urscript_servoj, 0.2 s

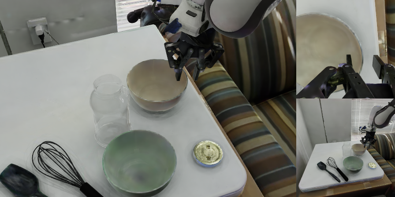R joints -32 45 23 -107 -19 151 -135, 637 -82 78, 8 10 -99, -70 -71 -12, 40. Camera 329 478 683, 41 -54 -74, -80 -61 0
servoj([-0.5556, 0.7856, 0.4068, -1.8732, -0.3379, 2.6363, -2.3508])
rq_move(139)

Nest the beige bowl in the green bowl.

servoj([-0.5449, 0.8014, 0.3956, -1.8665, -0.3467, 2.6516, -2.3438])
rq_move(140)
